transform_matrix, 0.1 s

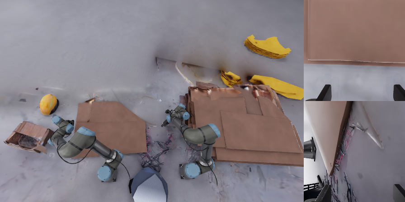R 448 -163 64, -51 66 -55, 34 -43 -84, 88. L 448 832 31, 1 1 -100, -100 -9 -1, 88. Camera -59 23 1620, 47 -4 -88, -3 -100 3
right matrix: 0.791 0.335 -0.512 0.448 0.612 -0.431 0.663 -0.163 0.001 -0.838 -0.546 0.064; gripper: 0.088
left matrix: 0.093 -0.996 0.010 0.448 -0.996 -0.093 0.007 0.832 -0.006 -0.011 -1.000 0.031; gripper: 0.088

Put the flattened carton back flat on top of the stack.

right matrix: 0.791 0.335 -0.512 0.449 0.612 -0.432 0.663 -0.165 0.001 -0.838 -0.546 0.060; gripper: 0.066
left matrix: 0.087 -0.996 0.010 0.447 -0.996 -0.087 0.006 0.830 -0.006 -0.011 -1.000 0.025
